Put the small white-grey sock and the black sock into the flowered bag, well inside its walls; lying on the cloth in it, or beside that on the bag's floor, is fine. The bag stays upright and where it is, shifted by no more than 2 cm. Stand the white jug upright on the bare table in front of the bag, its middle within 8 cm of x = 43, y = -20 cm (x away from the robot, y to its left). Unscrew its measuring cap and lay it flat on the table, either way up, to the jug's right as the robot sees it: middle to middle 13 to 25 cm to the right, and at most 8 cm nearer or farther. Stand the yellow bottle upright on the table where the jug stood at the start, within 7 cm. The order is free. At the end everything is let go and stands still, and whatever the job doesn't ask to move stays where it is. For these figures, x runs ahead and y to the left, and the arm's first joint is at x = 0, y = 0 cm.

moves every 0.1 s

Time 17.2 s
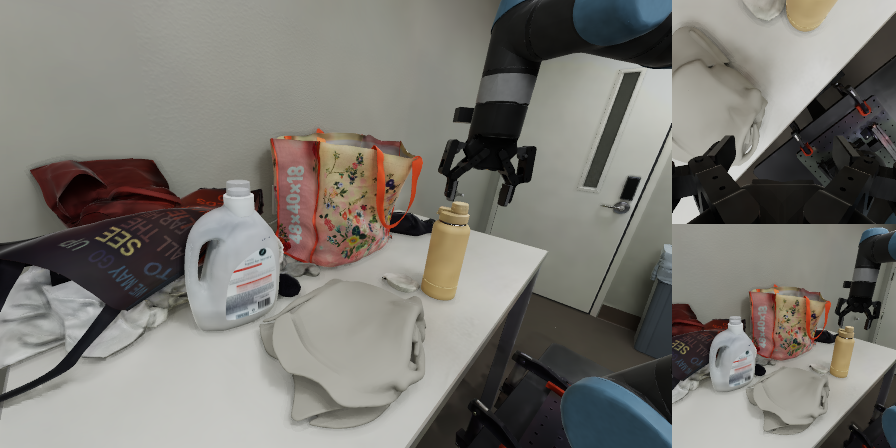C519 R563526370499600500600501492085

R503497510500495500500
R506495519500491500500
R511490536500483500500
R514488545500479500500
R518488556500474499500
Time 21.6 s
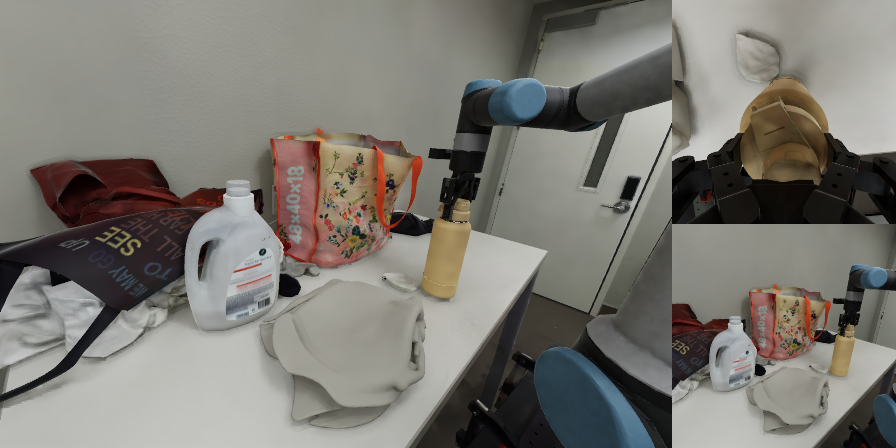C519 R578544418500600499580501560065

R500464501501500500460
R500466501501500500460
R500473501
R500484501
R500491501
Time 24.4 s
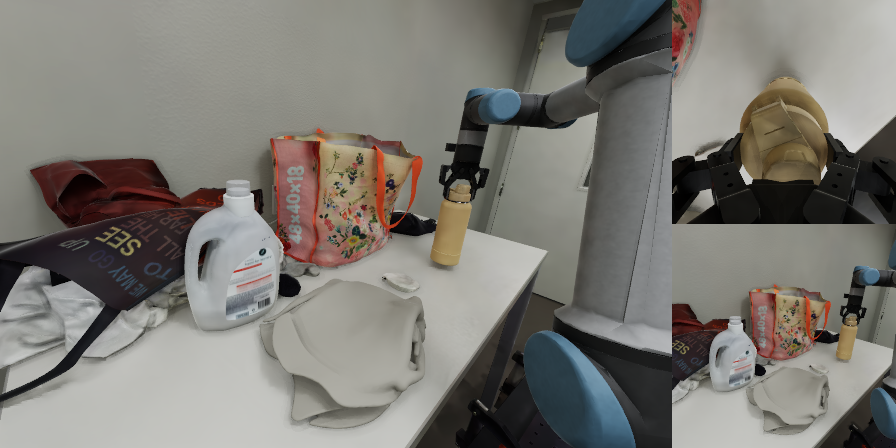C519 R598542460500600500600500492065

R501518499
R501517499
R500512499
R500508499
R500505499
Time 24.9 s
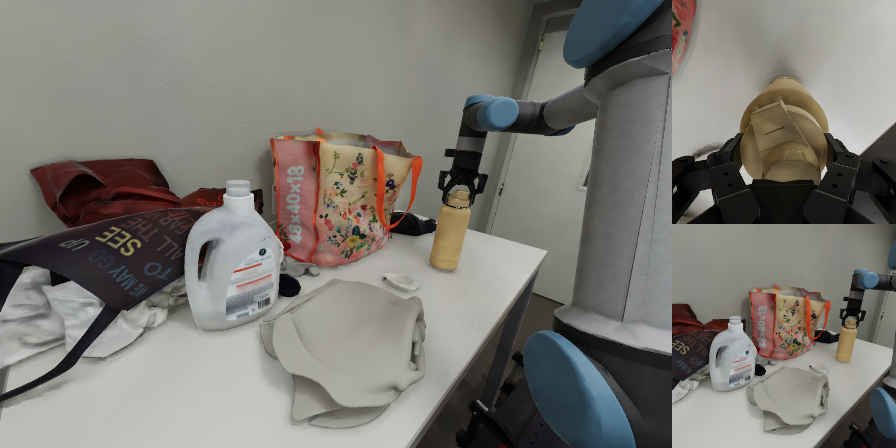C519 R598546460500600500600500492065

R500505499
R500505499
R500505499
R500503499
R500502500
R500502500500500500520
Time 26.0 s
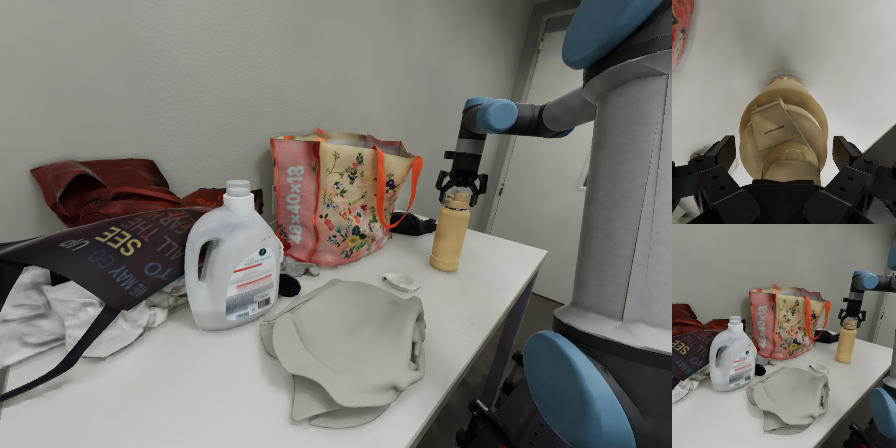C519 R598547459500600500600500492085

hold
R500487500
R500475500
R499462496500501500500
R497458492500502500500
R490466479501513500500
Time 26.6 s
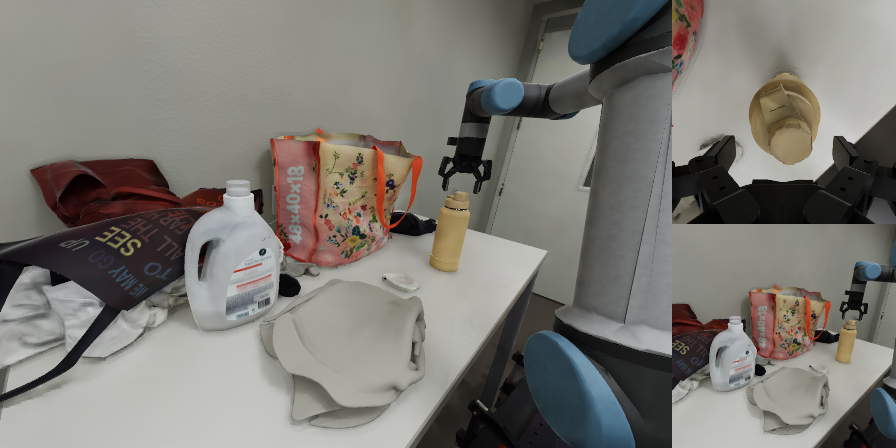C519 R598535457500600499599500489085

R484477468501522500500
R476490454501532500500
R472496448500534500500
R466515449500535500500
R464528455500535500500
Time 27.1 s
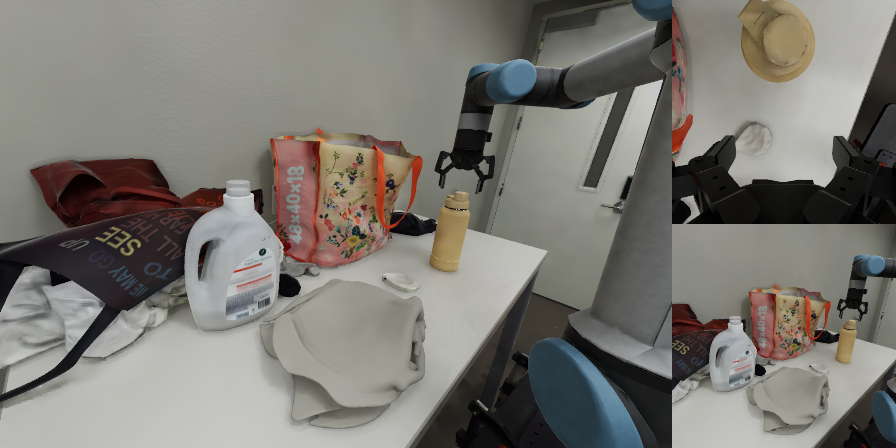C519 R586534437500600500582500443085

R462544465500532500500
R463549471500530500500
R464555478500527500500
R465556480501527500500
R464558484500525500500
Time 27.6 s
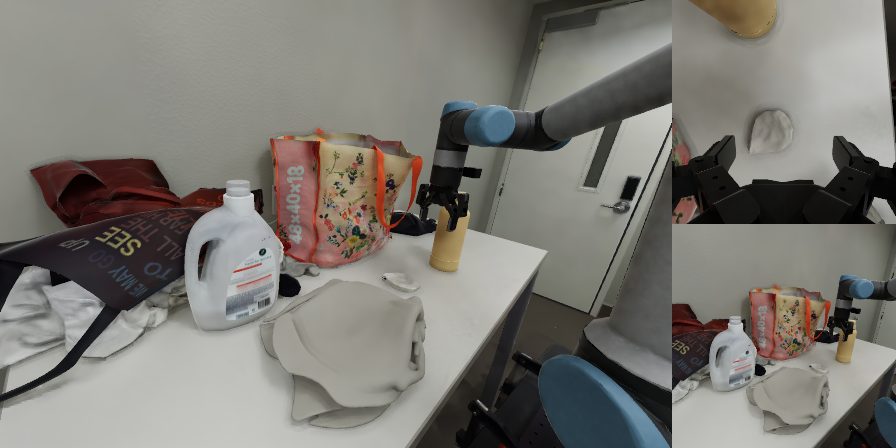C519 R569558426500600500547500412085

R464558486500524500500
R465554493499516500500
R468549497500510500500
R476536501500504500500
R483526501500503500500
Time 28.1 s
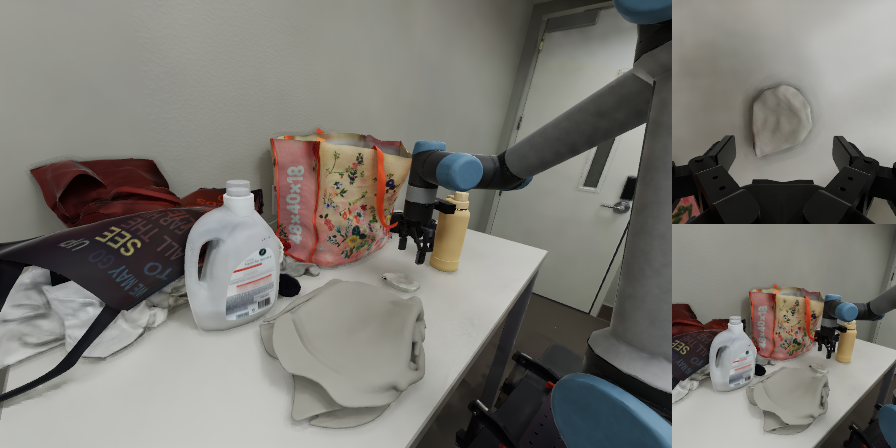C519 R556579424500600501528501404085

R492513501
R496507500
hold
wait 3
R500513499
R500527499500501500500
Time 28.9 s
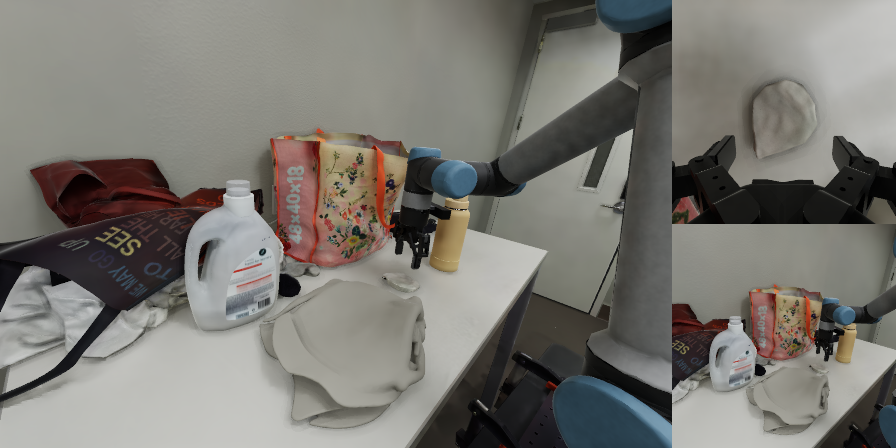C519 R554584424500600500527500404085

R500535499
R500533499
R500527499
R500523499
R500520499
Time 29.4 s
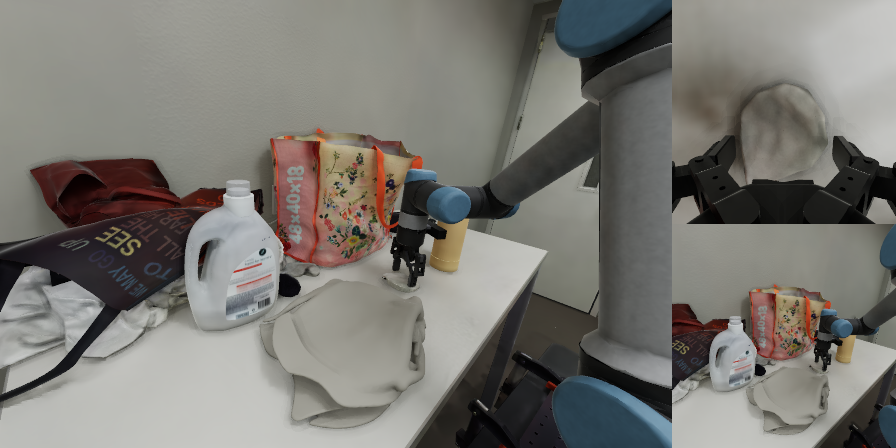C519 R554597424500600500526500403085

R500519499
R500512499
R500506499
R500501498
hold
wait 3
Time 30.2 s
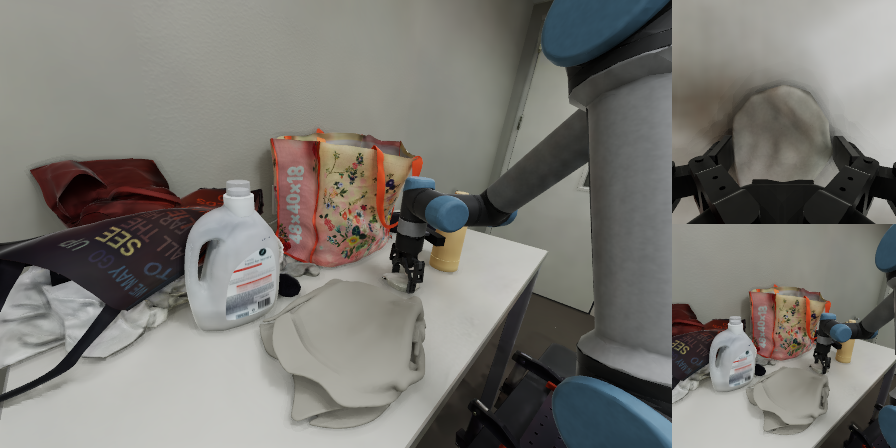C519 R554601424500600500526500403085

R500499500500501500460
R500499500500501500460
R500497500500500500460
R500496500500500500460
R500494500500500500460
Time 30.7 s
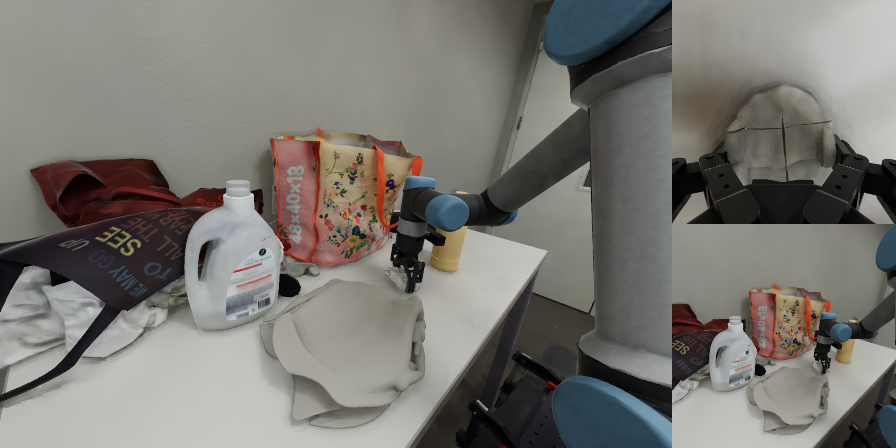C519 R554600423500600500526500403074

R500493501500500500460
R500490502
R500489502
R500483502501500500460
R500478502501500500460
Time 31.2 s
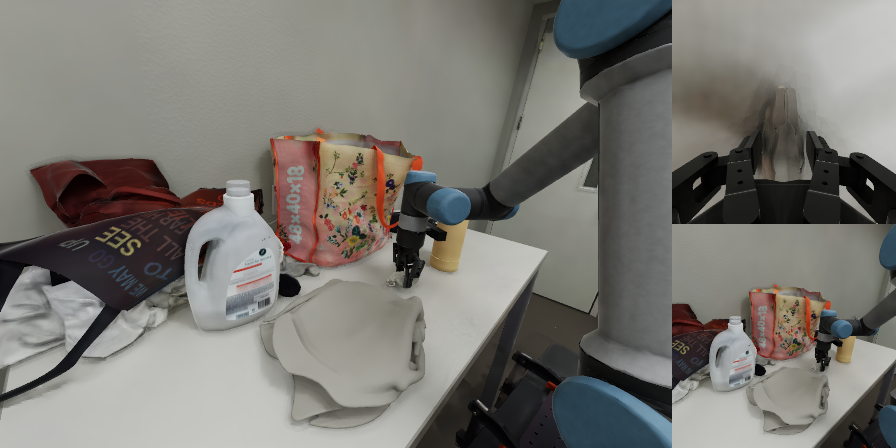C519 R554596423500600500526500403034

R499476502501500500460
R499479502500500500472
R500488501500500500476
R500494501500500500485
R500498501500500500484
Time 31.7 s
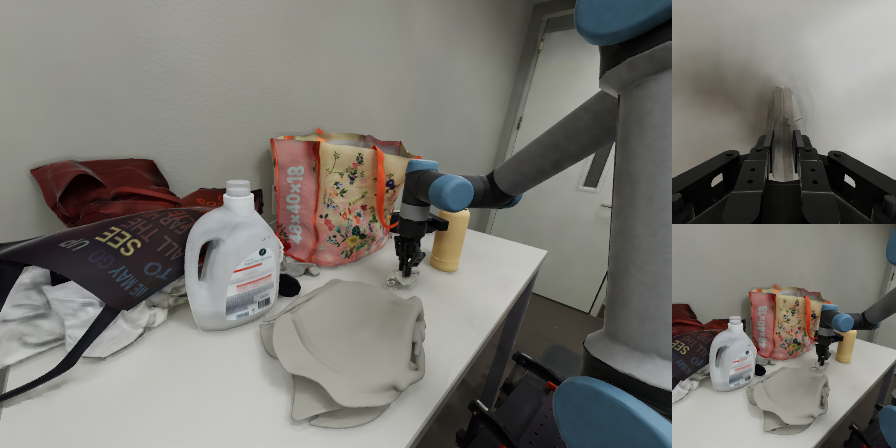C519 R554590423500600500526500403016

R500498502500500500484
R501498502
R500499502
hold
R498487500
R497475499
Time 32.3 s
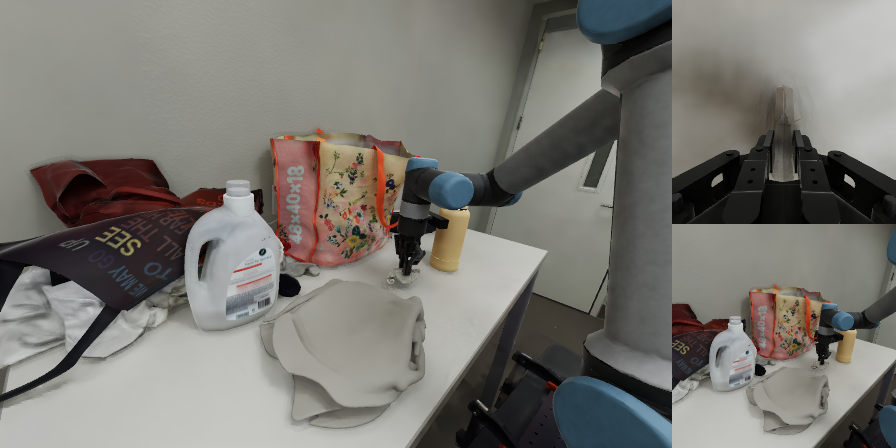C519 R554587423500600500526500403015

R493455498502498501490
R489445498503495501490
R486434498505491502490
R485432498506489501490
R485431498506489502490
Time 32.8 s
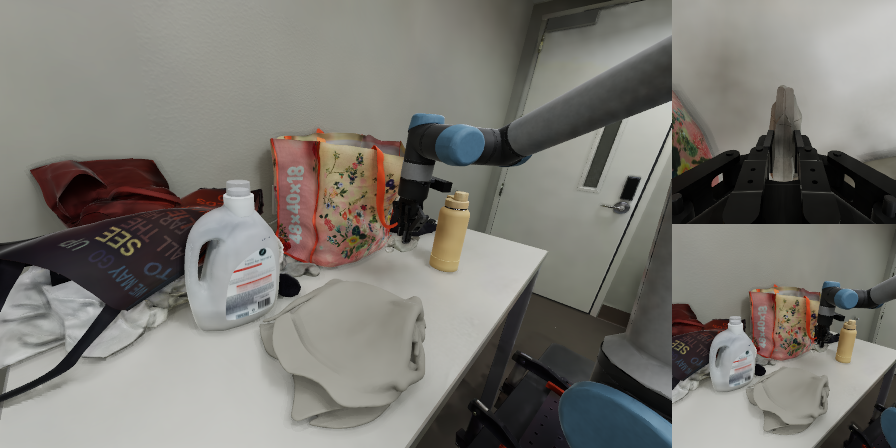C519 R548561422498600506536506407015

R484432498506490501490
R484432499505490502490
R483431499506490501490
R482432501505489502490
R480432503506489501490
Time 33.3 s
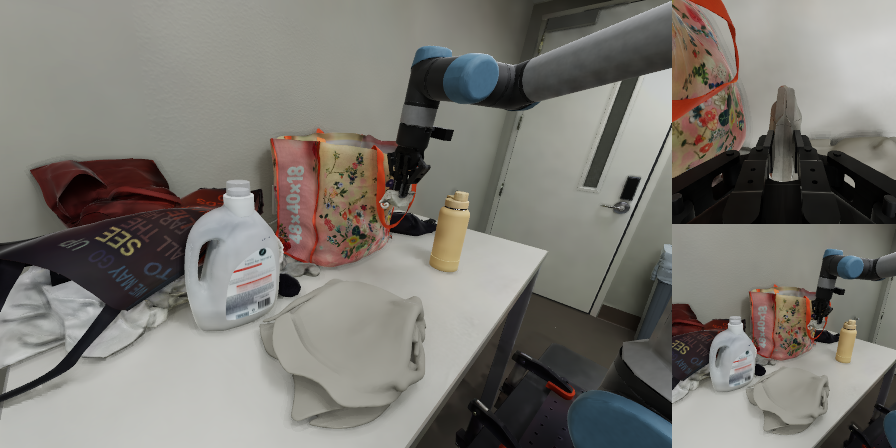C519 R541529423494599514551515415015

R479434506505489502490
R477434508506489501490
R475437513506489502490
R472439516506488502490
R468447525506488502490
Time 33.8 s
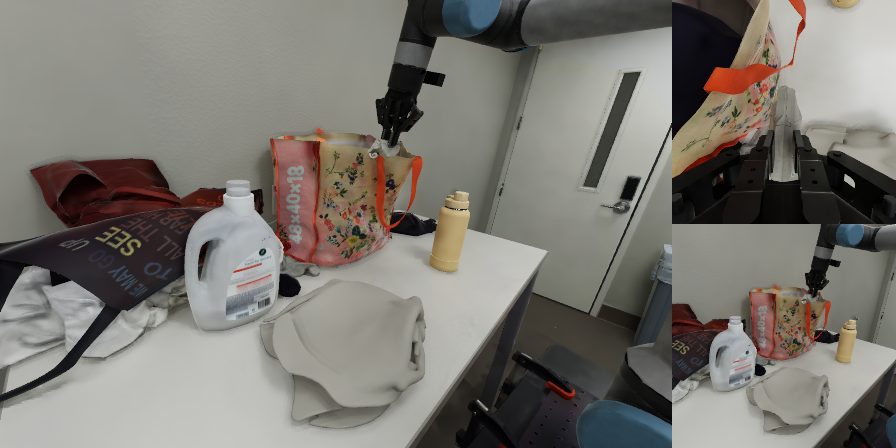C519 R530500428488597522564524427015

R465452532506486501490
R462468543506488501490
R460478549505490501490
R460494555503493501490
R460501557503493501490
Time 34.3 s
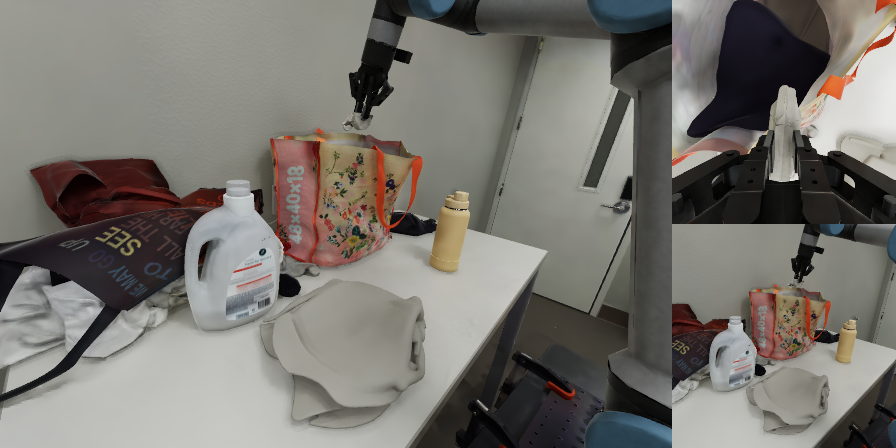C519 R512487449482594528575531441015

R466507551502494501490
R470507544502494501490
R480506529501496500490
R486505520501497500490
R494504508
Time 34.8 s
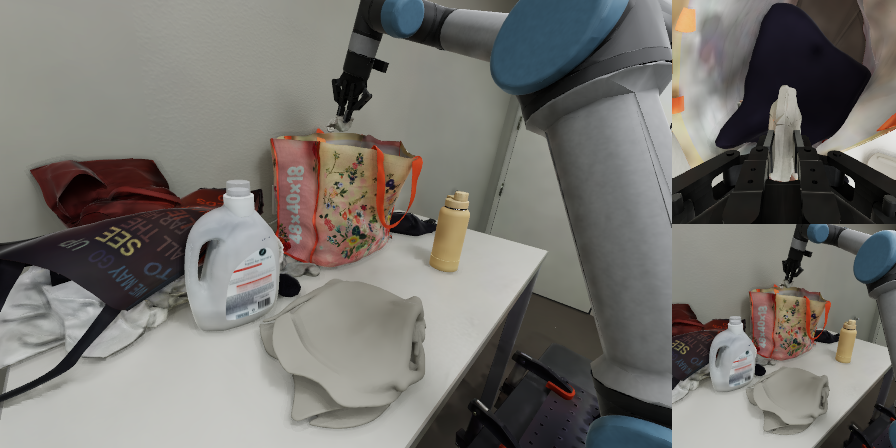C519 R502488465479593529578534447015

R497503504
R499503500
R499502500
R499502500
R499502500
R499502500
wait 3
R498510505499500499490
R496519509498500498490
R492535517496500497490
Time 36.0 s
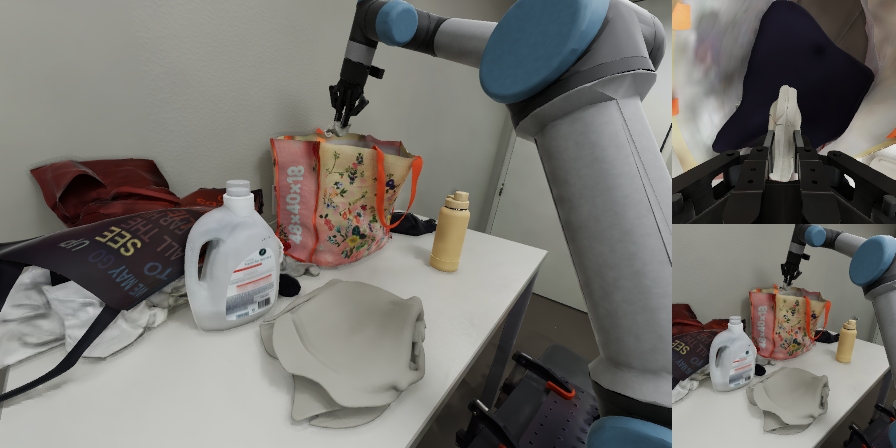C519 R501493468481594528579532447015

R490544521496500497490
R490555522494500496490
R491558520494500495490
R494557514491500494490
R496553509490500493490
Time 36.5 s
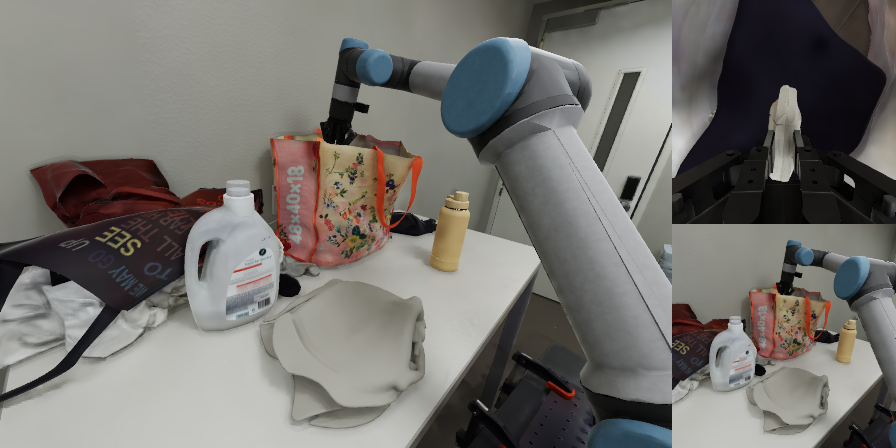C519 R497518476488598517581520444015

R499547503489500493490
R500544501490500493490
R500534500494500495490
R500528500497500497490
R500520500
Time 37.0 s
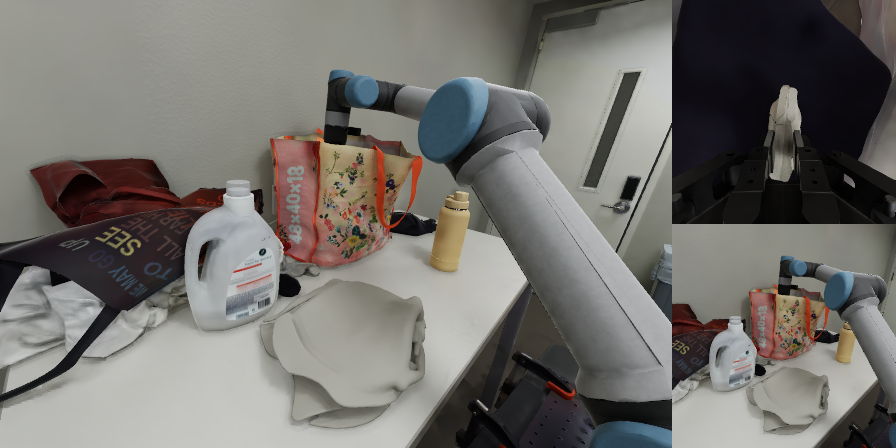C519 R497536476496600506582507443015

R501516500
R500507500
hold
R501496500
R501496500
R501496500
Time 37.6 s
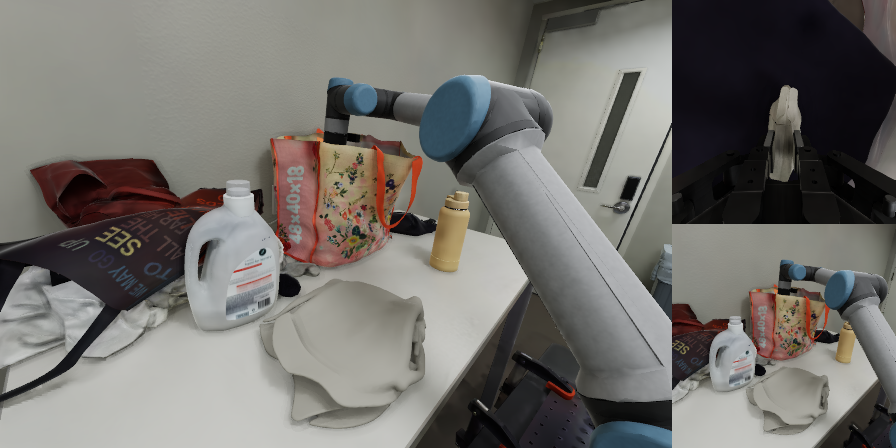C519 R497539476496600505582506443015

R501497500
R501497500
hold
hold
hold
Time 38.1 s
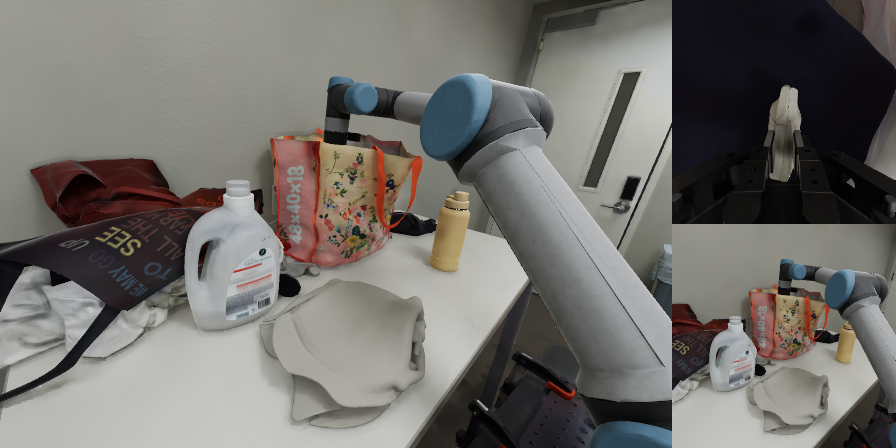C519 R497539476496600506582507443015

R500500500500501500540
R500500500500501500540
R500500500500500500540
R500500500500500500540
R500501500500500500540
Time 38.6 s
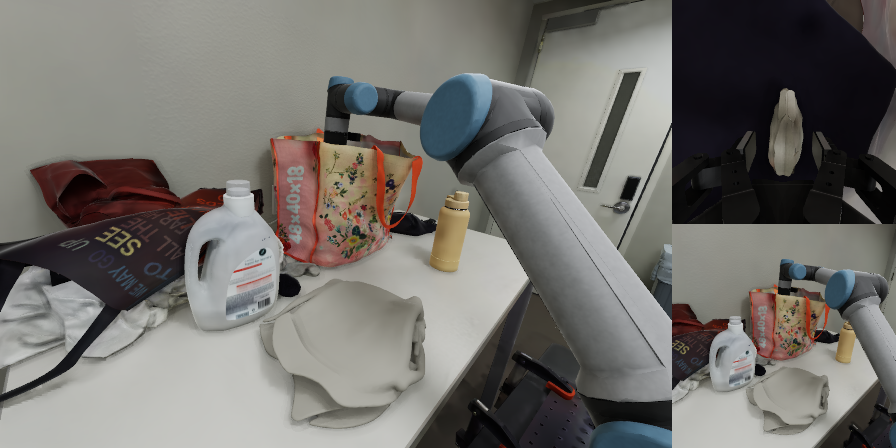C519 R497539476496600506582507443057

R500501500500500500534
R500500500500500500522
R500500500500500500509
hold
hold
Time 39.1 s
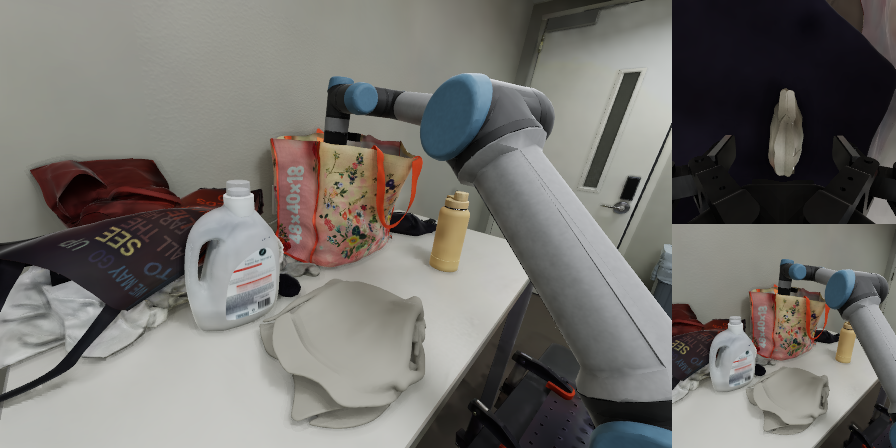C519 R497539476496600506582507443085

hold
R500490500
R500481500
R499470501503500502500
R499467501505500504500
R499458501508500506500
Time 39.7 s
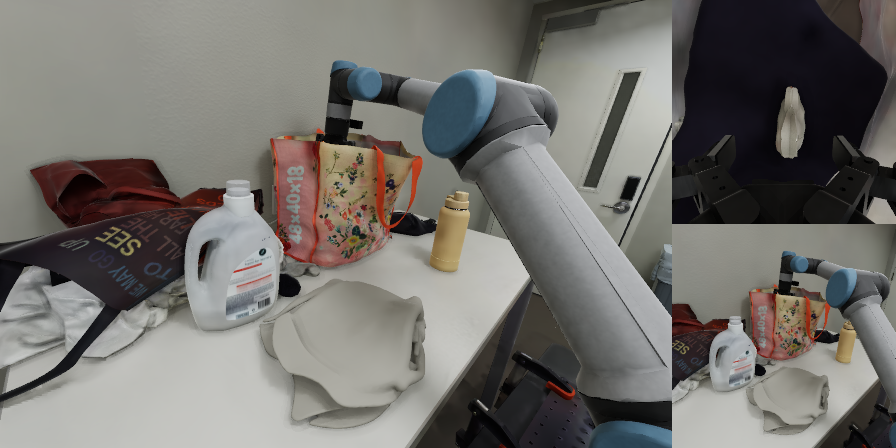C519 R496527476493599511581512443085

R499451501510500507500
R495444497511501508500
R492441494511502509500
R486442486508504508500
R482446480506505508500
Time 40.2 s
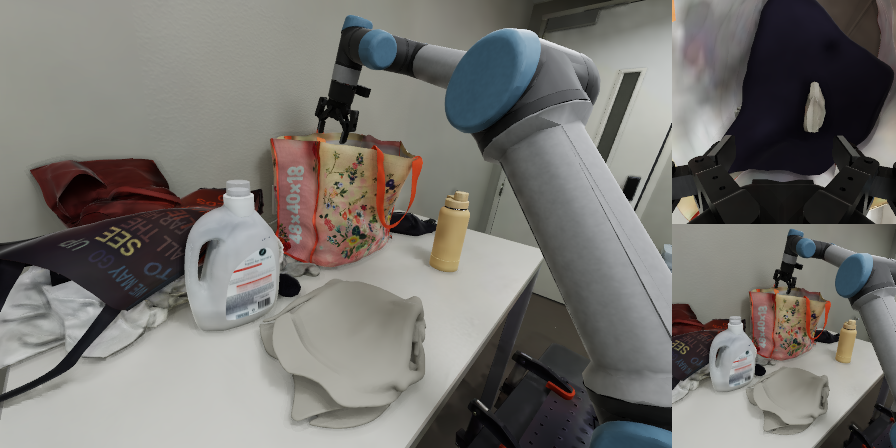C519 R493501474481595526577531444085

R476459462502505504500
R473470449499505502500
R472484438495505498500
R474492436493505497500
R476499434492504495500
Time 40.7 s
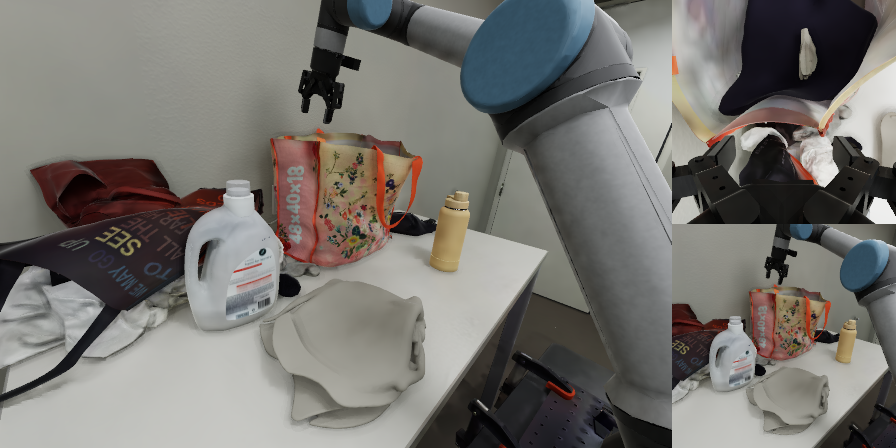C519 R482491449483596523572528436085

R476501434492504495500
R476504434492504495500
R476505434493504496500
R476509434493504496500
R475512435492504495500
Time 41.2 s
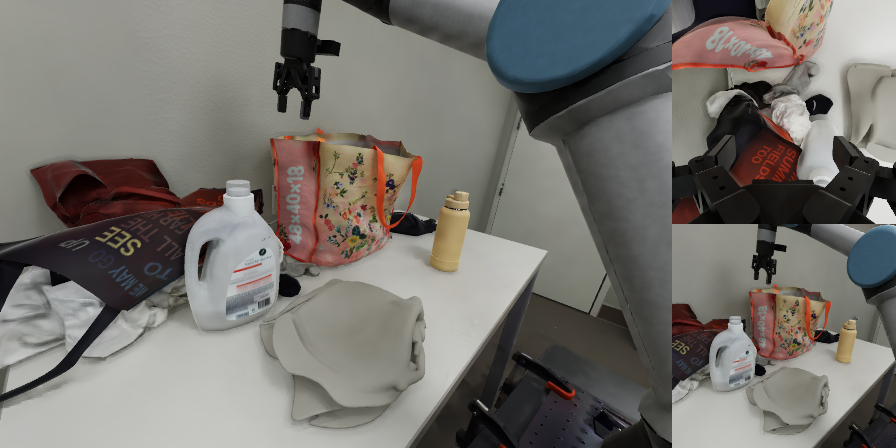C519 R471493419491599512569515429085

R474519437493504495500
R473524440494503496500
R473532444495503497500
R473534446495503497500
R476533453495503497500
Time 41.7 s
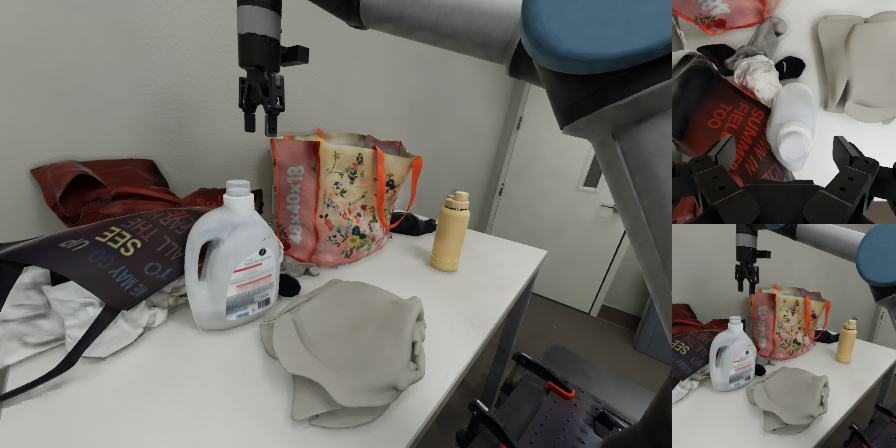C519 R459505393498600504566504425085

R479529459496502497500
R485521473497501498500
R489516482
R495509493
R497507496
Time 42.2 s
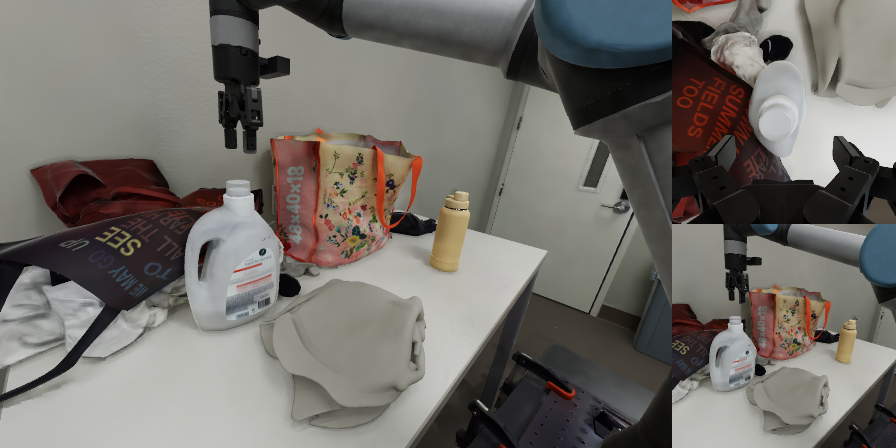C519 R454512383500600501565501424085

R499504499
R499503499
R499503499
R499503499
R499502500
hold
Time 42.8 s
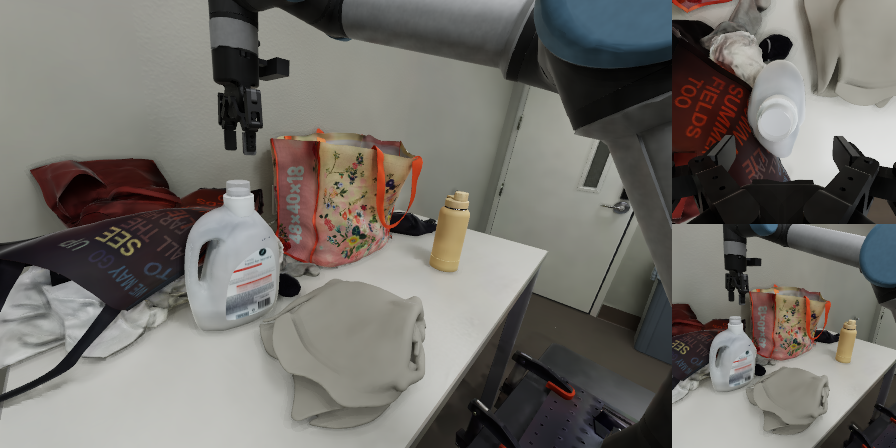C519 R454513383500600500565500424085

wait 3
R498512502500504500500
R496522504500508500500
R495531505500509500500
R495532505500508500500
R497531503500505500500
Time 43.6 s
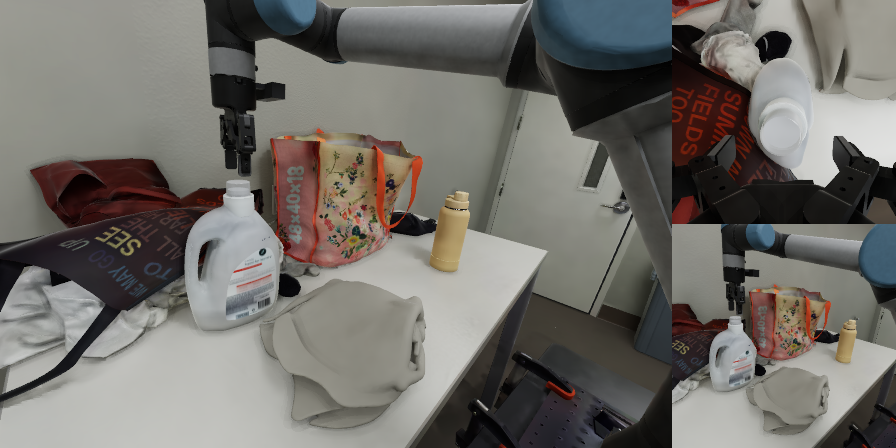C519 R452524385500600500556500417085

R499529502
R500527501
R501526501
R501522501
R501518500
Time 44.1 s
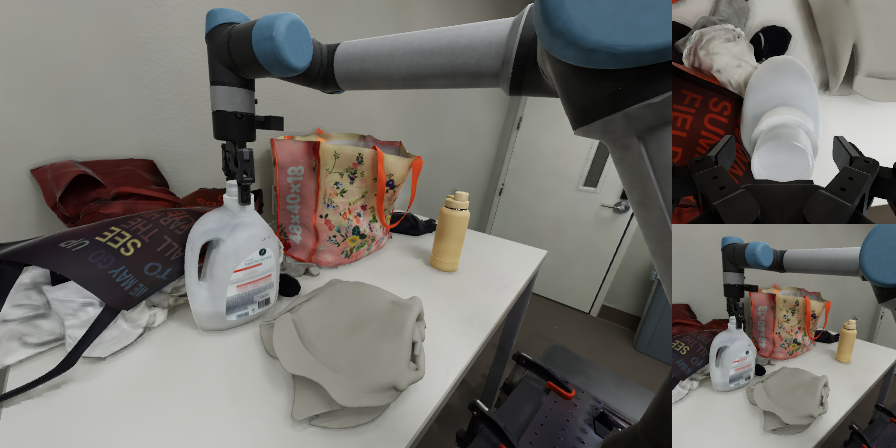C519 R451537385500600500555500417085

R501508500
hold
R501497501
R500497501
R500497501
R500497500
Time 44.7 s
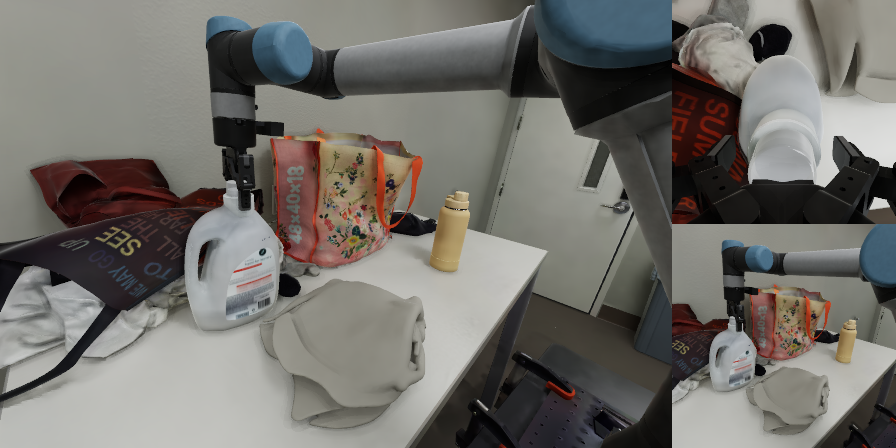C519 R452538385500600500555500417085

hold
hold
hold
hold
R500500500500500500460
R500499500500500500460
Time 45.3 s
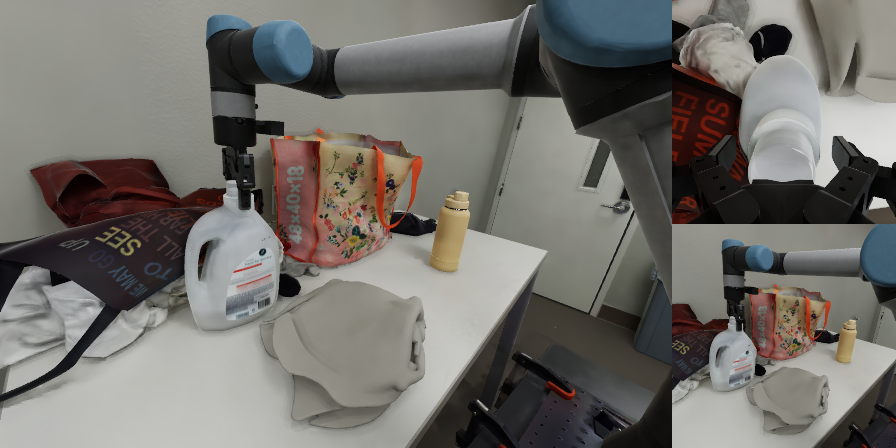C519 R452538385500600500555500417076

R500499500500500500460
R500499500500500500460
R500500500500500500460
R500500500500500500460
R500491500500500500460
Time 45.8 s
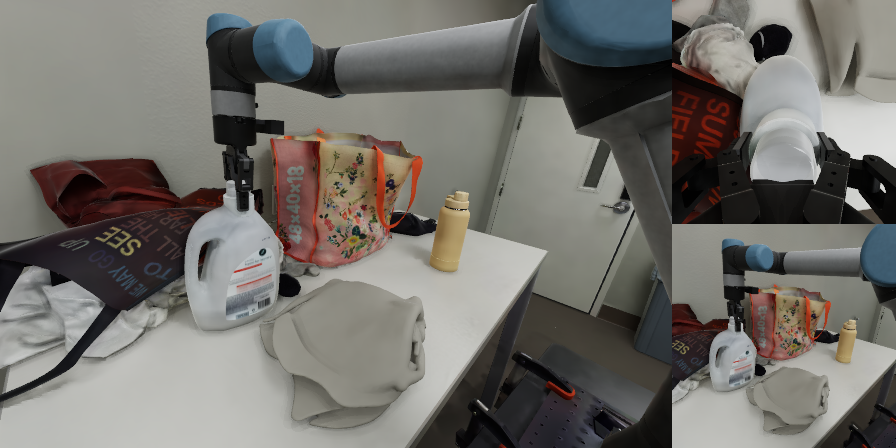C519 R452537385500600500555500417055

R500482500
R501471499
R502467497
R502470497
R501475497
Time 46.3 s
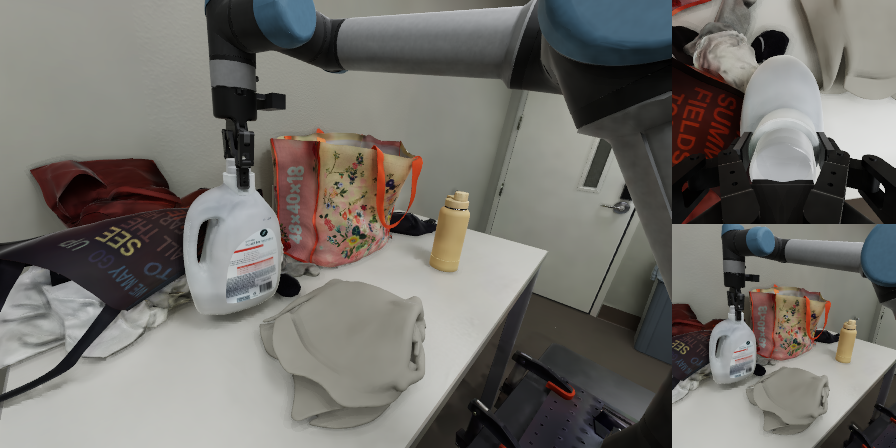C519 R452526384500600500555500417054

R500486499
R500493499
R500498500
R499498500
R499498500
hold
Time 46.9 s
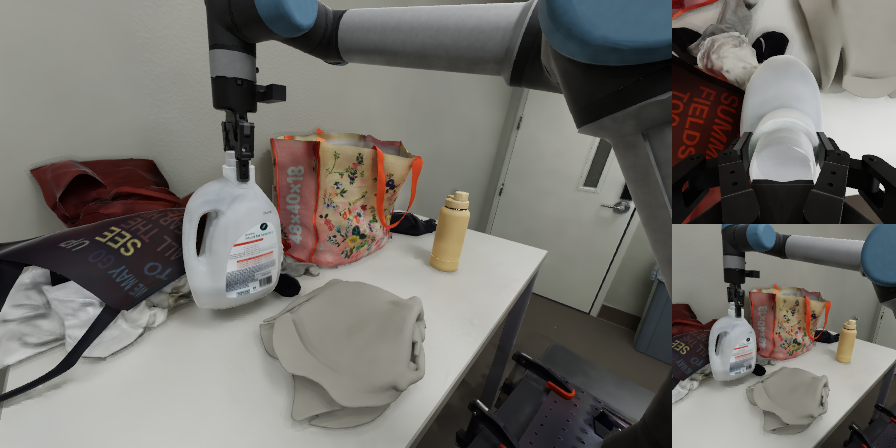C519 R453523384500600500555500417054

hold
hold
R508492499
R517484498
R533472498
R542467499
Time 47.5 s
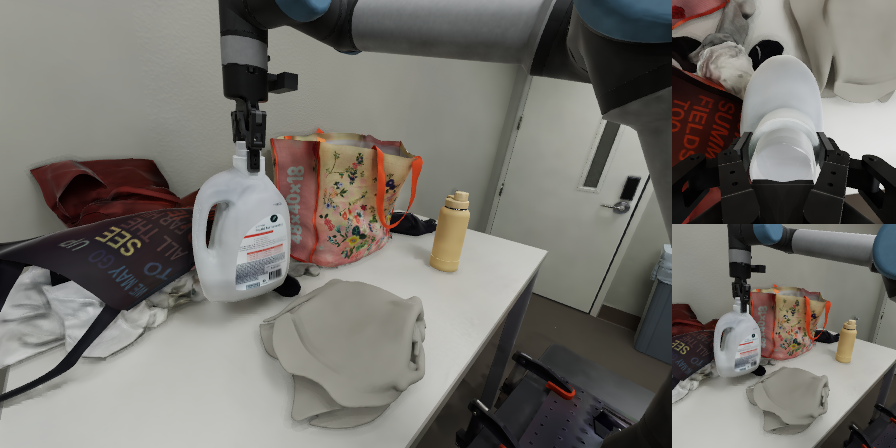C519 R460516383500600500555500417054

R556466503
R563469508
R570474513
R570477515
R571483516
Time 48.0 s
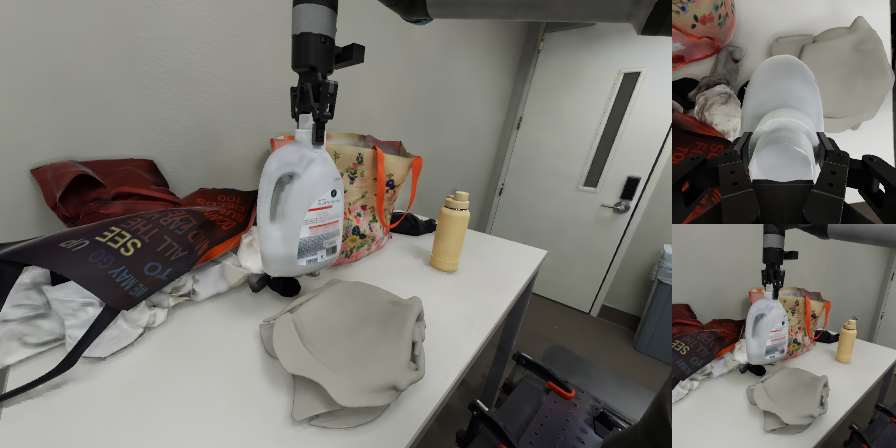C519 R489504388500600501555500417054

R571486516
R572492516
R572495516
R572500516
R572503517
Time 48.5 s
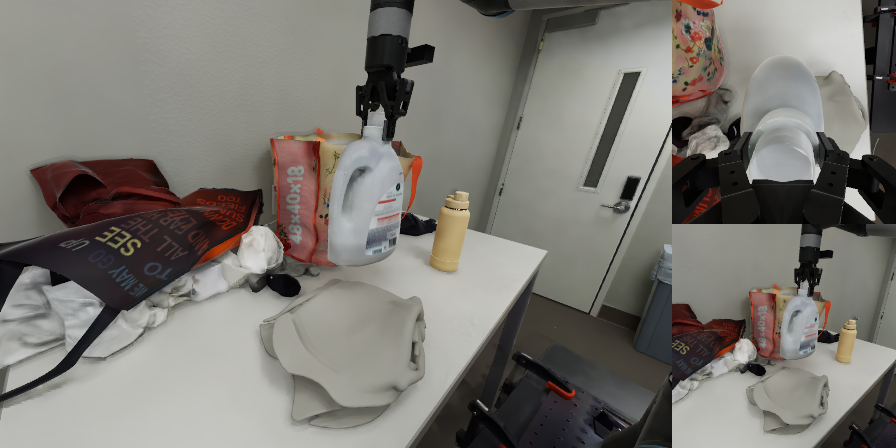C519 R522500396500600500555500417054

R572507516
R571509516
R571511516
R571512517
R571514517
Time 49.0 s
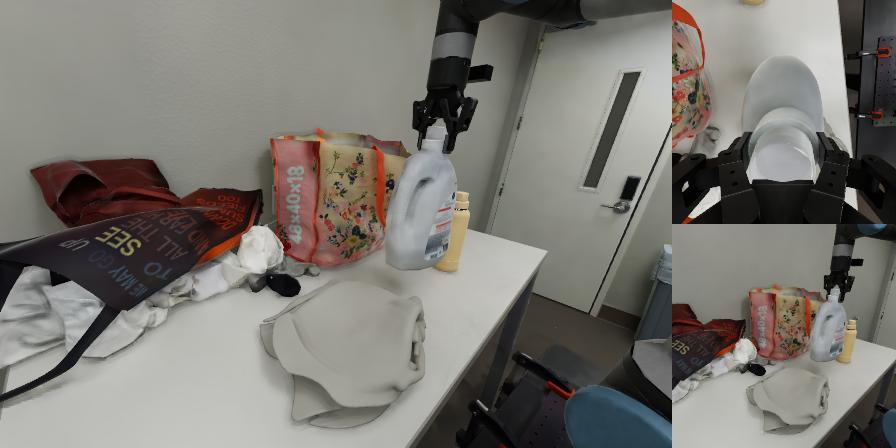C519 R555505403500600500555500417054

R570515517
R568520517
R567524517
R563531517
R559536517
